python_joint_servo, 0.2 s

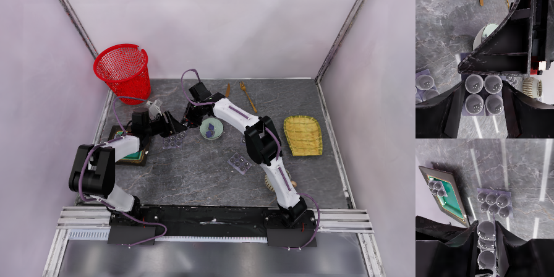R joints 39 136 119 -38 -18 58, 391 127 97, 22 60 -77, -15 -76 -63, 23. L joints -8 90 41 17 38 -35, 357 133 115, 58 -70 -41, -20 -62 76, 50. Camera -170 -23 956, 49 4 -87, 2 -100 -4
right.servo_j([0.681, 2.370, 2.069, -0.658, -0.312, 1.014])
right.gripper.move(0.023)
left.servo_j([-0.134, 1.571, 0.711, 0.302, 0.658, -0.613])
left.gripper.move(0.050)

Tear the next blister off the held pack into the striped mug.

right.servo_j([0.680, 2.360, 2.060, -0.660, -0.313, 1.013])
right.gripper.move(0.015)
left.servo_j([-0.133, 1.570, 0.710, 0.305, 0.661, -0.611])
left.gripper.move(0.043)
